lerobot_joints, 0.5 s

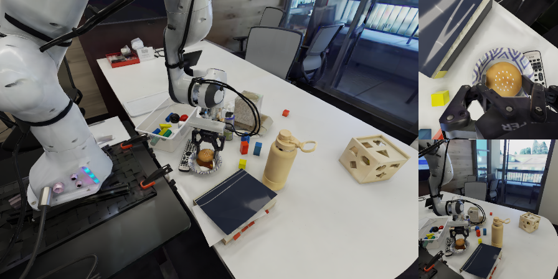R joints -11 40 6 -130 -35 150 -9, 408 -46 75, -29 -20 -94, -58 81 1, 72. Camera 81 -543 684, 43 62 -66, 82 -57 0
{"j1.pos": -10.6, "j2.pos": 40.0, "j3.pos": 5.8, "j4.pos": -130.3, "j5.pos": -35.2, "j6.pos": 150.0, "j7.pos": -9.1, "grip.pos": 82}

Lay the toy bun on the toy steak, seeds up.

{"j1.pos": -8.3, "j2.pos": 46.6, "j3.pos": 4.6, "j4.pos": -124.5, "j5.pos": -35.5, "j6.pos": 149.2, "j7.pos": -7.0, "grip.pos": 36}
